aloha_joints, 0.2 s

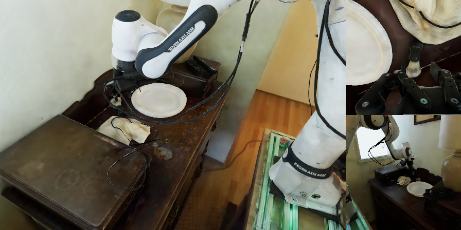R joints -19 31 23 -108 -36 146 57, 682 13 107, 22 -12 -97, 48 88 0, 52. Camera 238 561 605, 28 -71 -64, -89 -44 10
[-0.336, 0.538, 0.400, -1.892, -0.623, 2.548, 0.994, 0.58]

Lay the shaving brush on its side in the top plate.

[-0.296, 0.634, 0.351, -1.837, -0.674, 2.590, 1.034, 0.59]
